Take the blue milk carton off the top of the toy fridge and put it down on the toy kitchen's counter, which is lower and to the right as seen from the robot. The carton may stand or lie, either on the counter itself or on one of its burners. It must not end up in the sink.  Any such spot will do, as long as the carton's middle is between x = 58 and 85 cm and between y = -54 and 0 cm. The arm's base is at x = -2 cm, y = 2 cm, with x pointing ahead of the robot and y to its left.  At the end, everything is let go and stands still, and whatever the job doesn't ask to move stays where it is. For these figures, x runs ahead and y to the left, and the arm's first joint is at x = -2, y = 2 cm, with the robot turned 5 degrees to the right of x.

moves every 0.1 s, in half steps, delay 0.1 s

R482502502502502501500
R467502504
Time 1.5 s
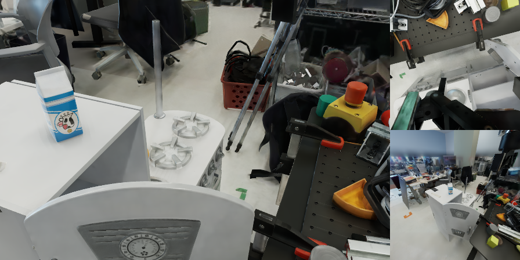C535 R529521337508600500437505422088e634417308

R436504508504506506500
R410504510506510506500
R379506514509514510500
R358508520511518510500
R334512524513522513500
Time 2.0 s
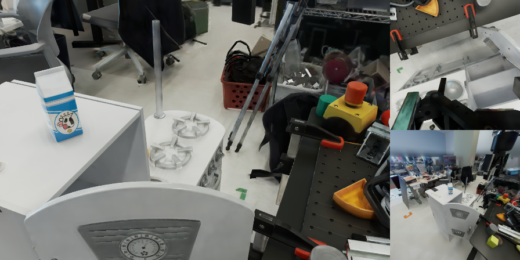C535 R515521338502600504433504426088e624415311

R318516527514526513500
R307520528516528516500
R301524526515528518500
R304528524513528517500
R306532525511526516500
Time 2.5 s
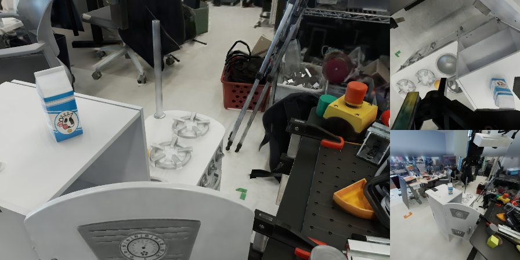C535 R484524342492598516422504438088e601416321

R325536525508522513500
R340538524506518513500
R367540518504512508500
R392540514503508505500
R422534512501506503500
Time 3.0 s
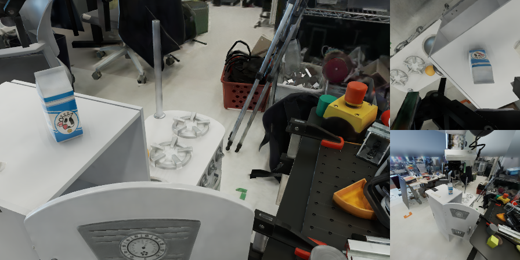C535 R460532346487597521416501446088e581424331

R447528512
R465514509
R476502509
R483496507
R485492506
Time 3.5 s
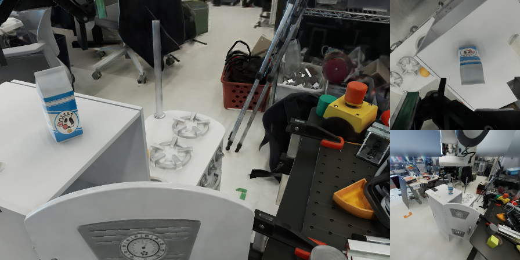C535 R454536347487597520415500447088e574428334

R488494504
R490494505
R492496504
R495500503
hold
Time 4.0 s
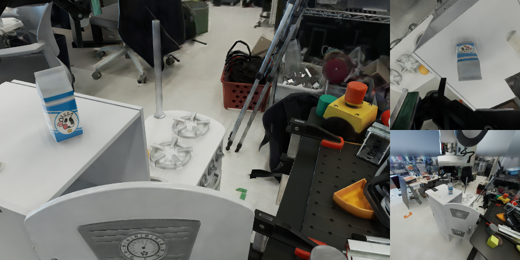C535 R453535347486597522415500447088e574428333

hold
hold
R504498501
hold
hold
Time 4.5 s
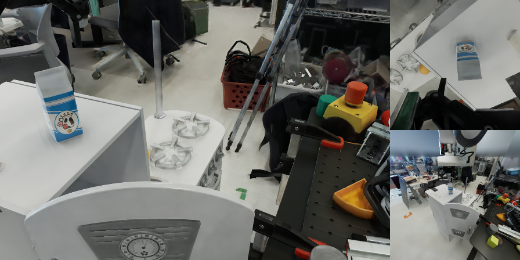C535 R453535348487597522415500448088e573429334

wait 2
R502512507500496500500
R503524516
R502546524500490500500
R499566529499484502500
R493578527497484503500
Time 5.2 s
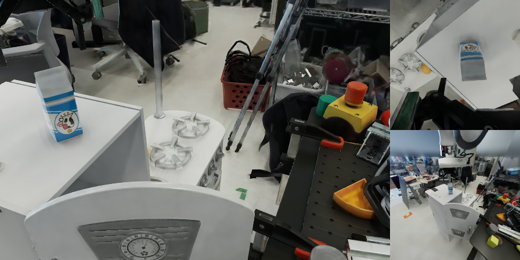C535 R453539350488597523416502446088e571430335

R489586521497484503500
R488576517497488503493
R487566513496490505493
R487546508496492505480
R485530506498494506486
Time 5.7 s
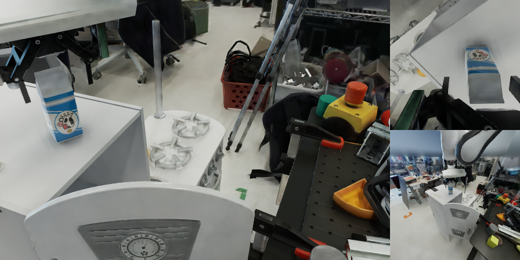C535 R453553354488597522418503443078e567434337

R487514502498494506460
R487506502498496506460
R487502500498496506460
R487500500498496506460
R487502500498496506460
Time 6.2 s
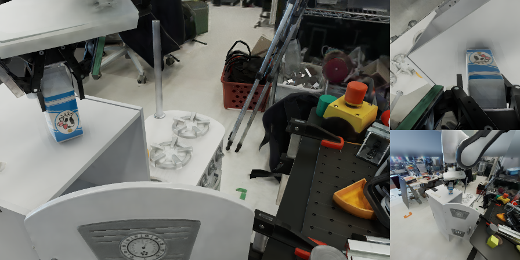C535 R452555354488597522419503442040e565436338

R490502499498496506460
R492504499498496506462
R496504501499498504462
R500504500499498502462
R504504499
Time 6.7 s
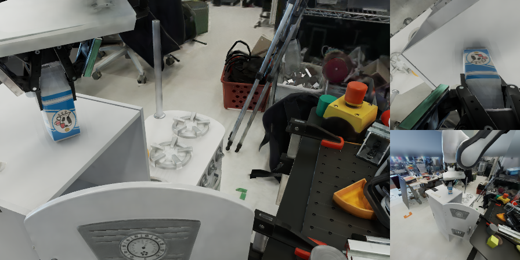C535 R450554354485597521419500441039e565436338

R504504499
R506504500
R506504500
R506504500
R506504500
R506504500
R506504500
R506504500
R506504500
R506504500
R506504500
R508486501
R508470503
R514442515
R521416526
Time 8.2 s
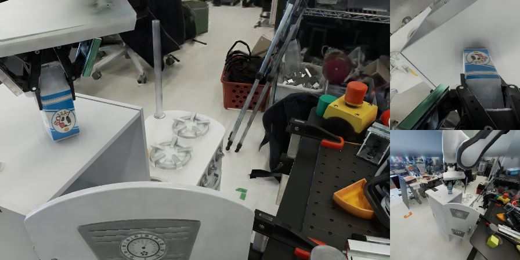C535 R450554355484596521420500440039e567435339

R541410560499498497490
R563416587497496497490
R588440614497494495490
R601462631497492495490
R602478636497490497490
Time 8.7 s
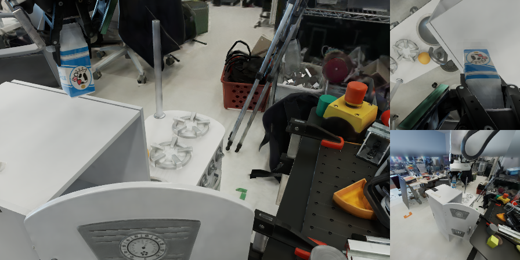C535 R458543375484596521422500438039e574430342

R600486635498488499490
R594498633498488499490
R590506632498488499490
R586526626498486499490
R578542624497486501490
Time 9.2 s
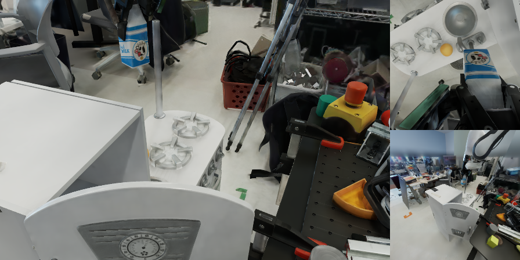C535 R476546404483597520427501431039e581429350

R566574611497486501490
R553602600497486501490
R533634577496486501490
R520652560496486501490
R503664541497486501490
